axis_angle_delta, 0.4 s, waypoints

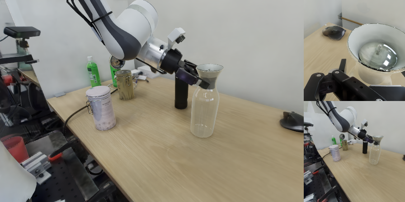R 578 -161 207, 44 -78 -45, -87 -50 3, 87. Camera 122 -401 396, 58 67 -46, 74 -67 -6

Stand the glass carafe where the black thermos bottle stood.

position: 0.0 -0.1 -0.2; rotation: 0.70 -0.71 -0.07 1.6; gripper: 4.4
